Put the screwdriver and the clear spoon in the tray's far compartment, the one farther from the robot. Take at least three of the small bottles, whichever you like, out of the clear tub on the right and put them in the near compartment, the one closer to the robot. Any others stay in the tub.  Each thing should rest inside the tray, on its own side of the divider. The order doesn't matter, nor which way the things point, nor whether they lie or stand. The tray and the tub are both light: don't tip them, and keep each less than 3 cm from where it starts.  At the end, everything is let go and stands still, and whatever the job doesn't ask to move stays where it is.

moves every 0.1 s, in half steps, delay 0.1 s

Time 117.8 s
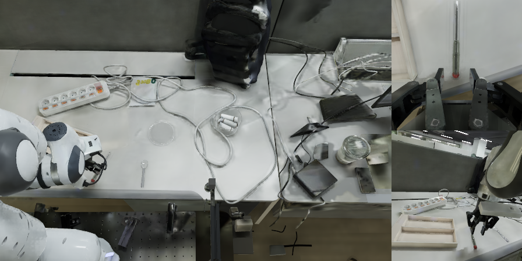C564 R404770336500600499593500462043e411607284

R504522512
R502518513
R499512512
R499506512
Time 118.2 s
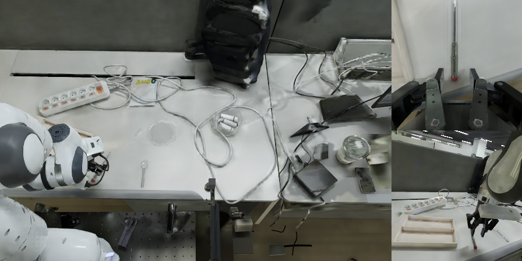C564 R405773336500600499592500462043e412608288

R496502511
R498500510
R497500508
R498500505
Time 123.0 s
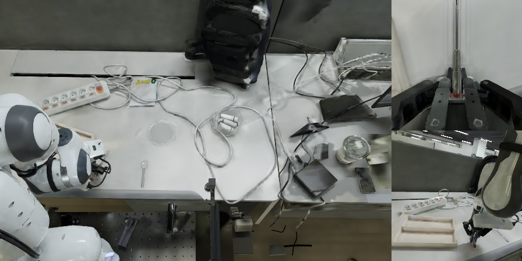C564 R403781339500600500593500463014e409615300

R504396496500452500490
R499410503501446497490
R490422512499442498490
R480444522499442498490
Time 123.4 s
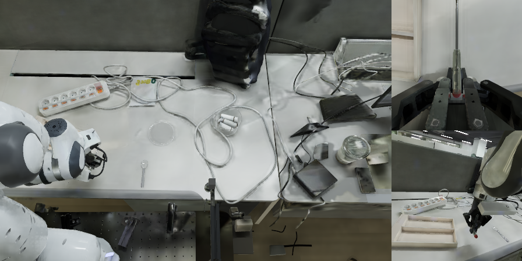C564 R401770341499600500599501484014e411608287

R472462534499442498490
R469476545499442498490
R465486549497442499490
R462494553496440497490
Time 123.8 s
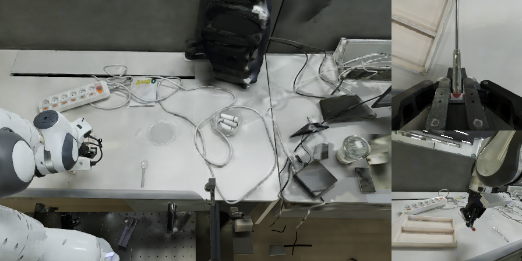C564 R397765347500600502599500511014e410606283

R458500555495440498490
R457504556495440498490
R454506555496440500490
R452506556496440500490
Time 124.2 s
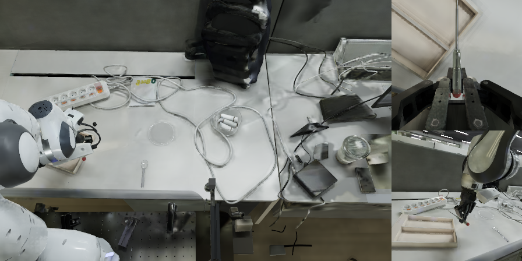C564 R392764355500600502592499538014e410608287

R452506556496438500490
R453504558495438498490
R451502558495440498490
R452504560496440500490
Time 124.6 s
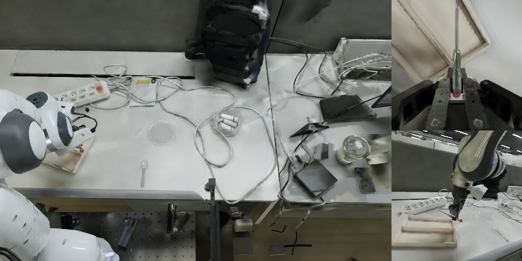C564 R387765362500600502580499560014e410611293

R452504560496440500490
R455516557497442499490
R456528554497446499490
R464546540496462500490
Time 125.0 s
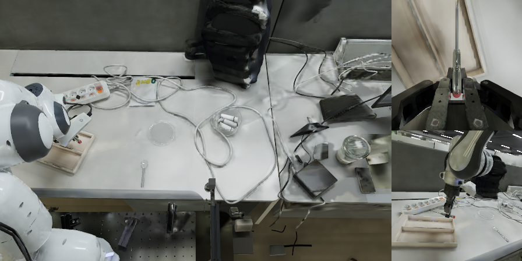C564 R380766371500600502558499581014e410615300

R472556530496476500490
R481558521496486500490
R488542517497490499490
R491532513500494500490
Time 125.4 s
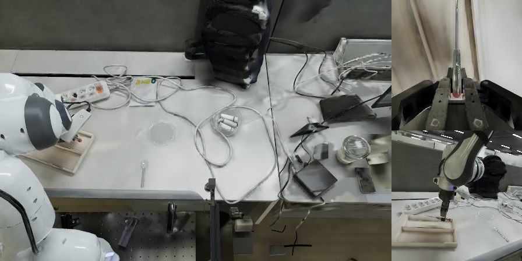C564 R377773374500600500549500587014e410620308

R491524513
R492520511
R492516511
R491514509
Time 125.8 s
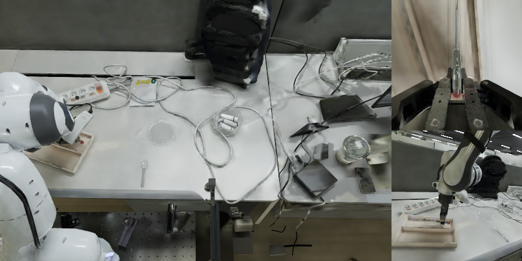C564 R377779374500600498547502588014e410624312

R491514509
R491514509
R490514507
R491508509
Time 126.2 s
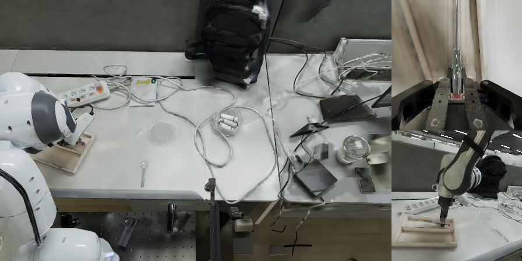C564 R378782374500600498547501588014e409625314

R491502509
R489498510
R489498510
R489498510
R489498510
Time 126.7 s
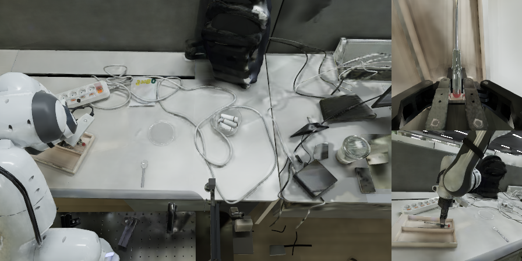C564 R378783373500600498547501588014e409626315

R493498508
R496498504
hold
R501498502500500500514
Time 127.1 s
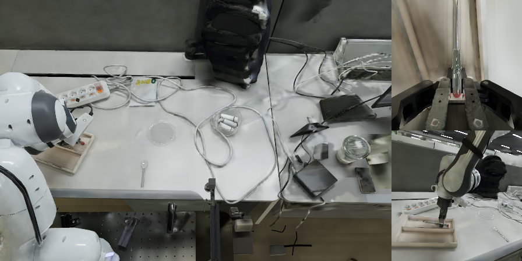C564 R376783375500600499547501588014e408626315

R500498500500500500509
R500498500500500500509
hold
hold
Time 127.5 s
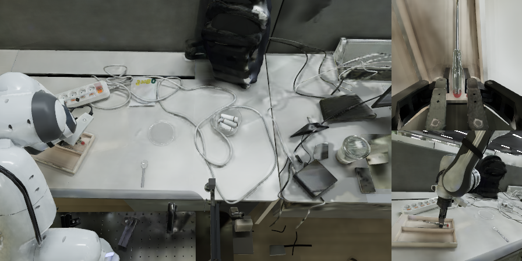C564 R376783375500600500547500588023e408626315

hold
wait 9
R502474499500508500500
R502450499500516500500
R507410496500528500500
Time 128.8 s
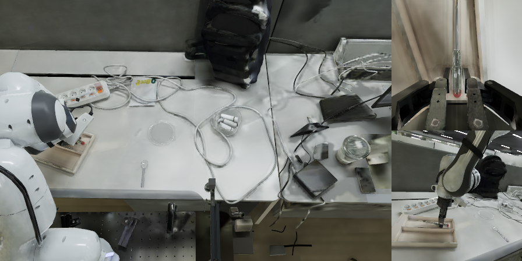C564 R376783375500600500547500588023e408626315

R513376487497538499500
R542384468496540497521
R567404450496540497521
R588440435496538497518
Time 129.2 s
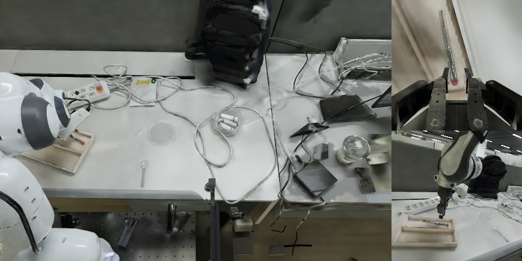C564 R378769378499600501562499578030e409619306

R597468426496536500509
R598484428496534500500
R596488433498534501500
R593488440500534500500
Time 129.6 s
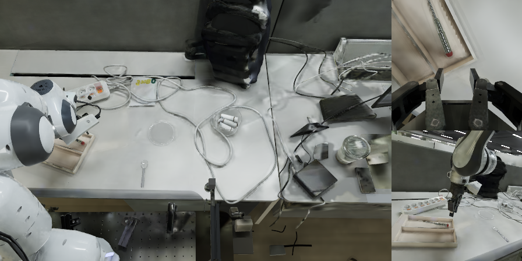C564 R391765370500600500575500566044e412613297

R592486442500536500500
R590484443503536501500
R591484445503536501500
R591484445503534501500
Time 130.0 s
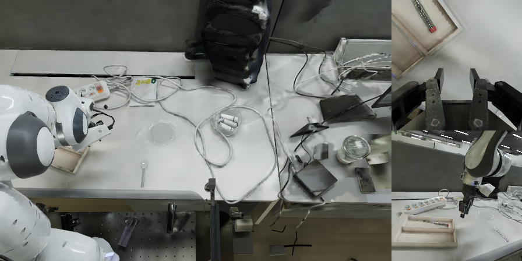C564 R404764364500600499585501553044e414610292

R591484445502534499500
R591484445502534499500
R590486448503534501500
R589486446503534501500
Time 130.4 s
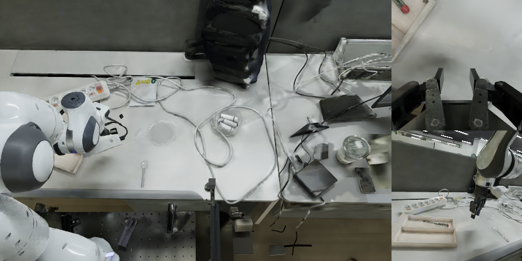C564 R417763358500600499593500538044e417608288

R589486446503534501500
R589486446503532501500
R590486448503532501500
R590486448503532501500
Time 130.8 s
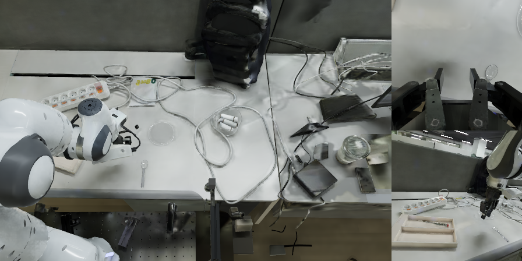C564 R429763352500600498597500523044e418607284

R590488448503532501500
R588496448503532501500
R582502449503530501500
R559504461502522499500
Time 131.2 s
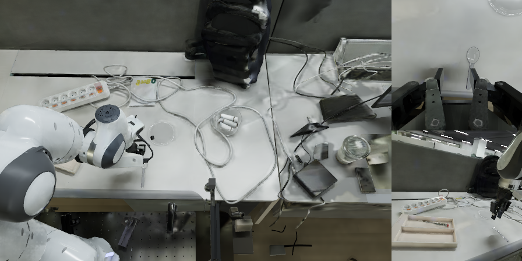C564 R444762345500600499600500504044e421606281

R539520471502512499500
R523532479
R516542483
R516546483
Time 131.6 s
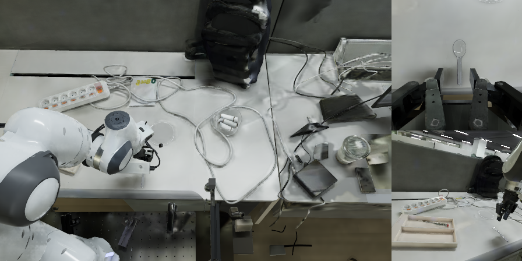C564 R450764342500600500600500496044e423606281

R515538486
R512532489
R512528492
R511526495
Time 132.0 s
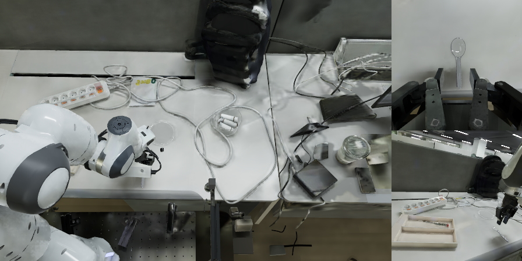C564 R451769341500600499600500495044e425608286

R510526497
R510526497
R511526499
R511522499
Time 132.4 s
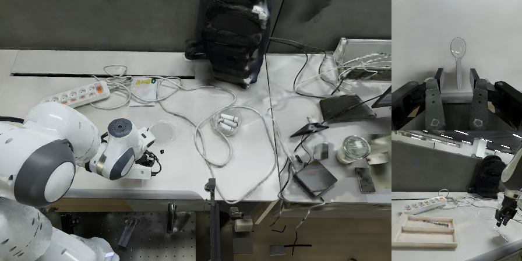C564 R450771340501600499600499495044e427610289

R512516501
R512512501
R512508501
R512506501
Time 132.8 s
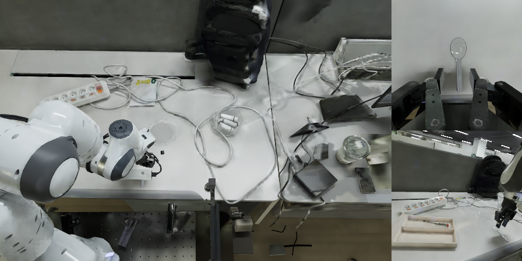C564 R450773340500600499600500495044e428611291

R511506499
R509504500
R504504500
hold
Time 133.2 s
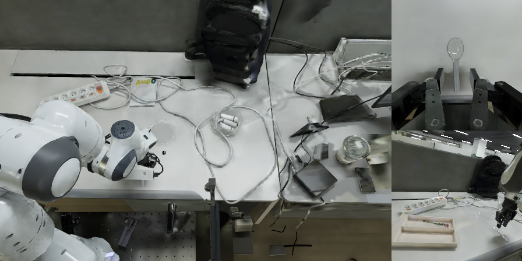C564 R452774340500600499600500496044e428611291

hold
R496500502
R496498502
R496498502
hold
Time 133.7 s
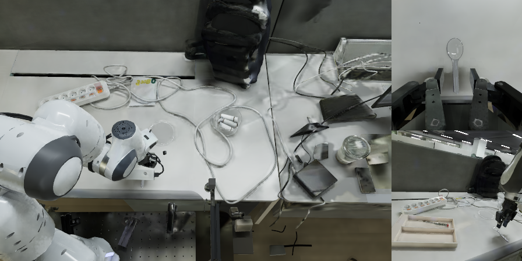C564 R452774340500600499600500496044e429611292

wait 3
R499512498
R499526498
R499526498
R499534498
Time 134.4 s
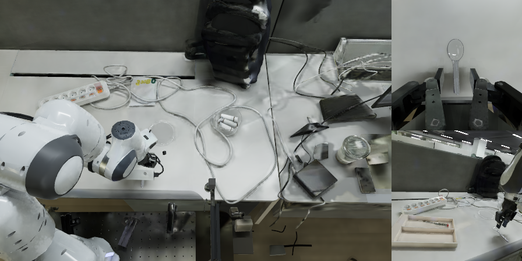C564 R452775340500600500600500496044e429612293

R500534500
R499534503
R499530503
R502528504
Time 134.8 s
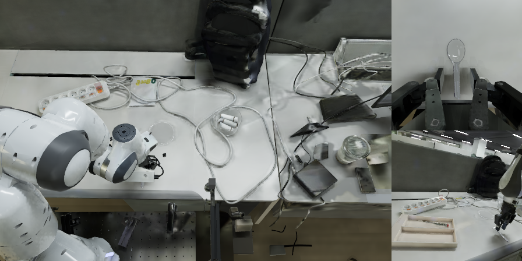C564 R452779340500600500600500496044e431614297

R502526504
R502524504
R501524502
R501518502
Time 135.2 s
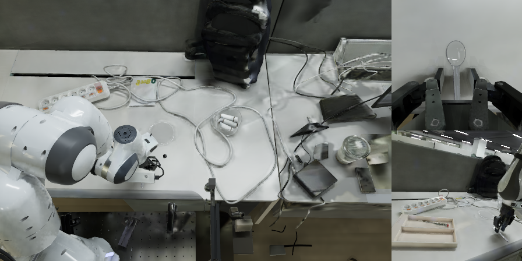C564 R452782340500600500600500496044e432616300

R501514502
R501508502
R501504502
hold
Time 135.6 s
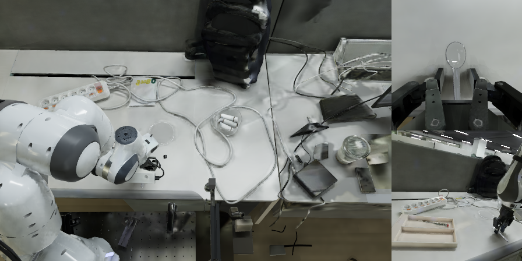C564 R452784340500600499600500496044e433618301

hold
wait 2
R500502500500500500460
R500502500500500500460
R500502500500500500460
